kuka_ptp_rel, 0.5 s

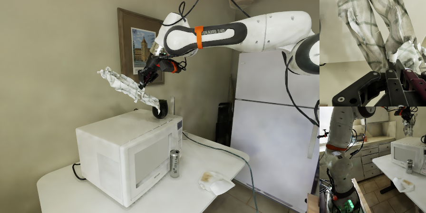R joints 13 22 3 -69 -3 126 9, 784 209 532, 53 13 -84, -13 99 7, 9. Camera 188 700 608, 68 -70 -23, -72 -70 -1

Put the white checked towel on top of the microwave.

PTP_REL {A1 0.04, A2 6.23, A3 -0.13, A4 1.47, A5 -0.55, A6 6.13, A7 0.04}
GRIP(0.3)
